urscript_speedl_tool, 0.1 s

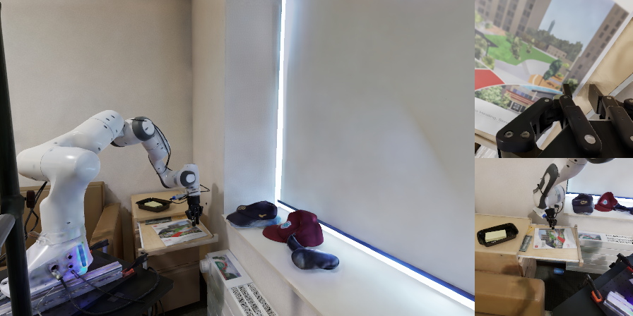R -237 555 1305, 10 99 -13, 50 6 86, 26. Camera 531, 0 13 99, 100 -1 0

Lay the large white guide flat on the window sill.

speedl(in_tool([-0.037, -0.012, 0.005, 0.00, 0.00, 0.00]), a=5)
rq_move(177)
